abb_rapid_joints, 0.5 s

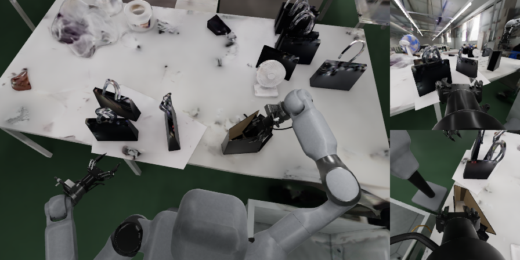R joints 58 49 -95 69 54 6 -86, 514 -172 229, -19 44 -88, 92 39 -1, 54. L joints 127 -60 -95 -116 -54 10 51, 297 450 175, 89 -36 -29, -37 -93 1, 88. Camera -3 -5 1269, 43 8 -90, 19 -98 0
T_ROB_R: MoveAbsJ [58.5,49.4,-95.1,68.9,53.7,5.8,-86.1], vmax, fine, tool0;
T_ROB_R: g_MoveTo 54.3;
T_ROB_L: MoveAbsJ [126.6,-59.6,-95.0,-116.3,-54.1,9.8,51.5], vmax, fine, tool0;
T_ROB_L: g_MoveTo 87.8;

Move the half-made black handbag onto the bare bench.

T_ROB_R: MoveAbsJ [55.0,48.3,-98.6,69.2,58.2,10.9,-82.0], vmax, fine, tool0;
T_ROB_R: g_MoveTo 42.0;
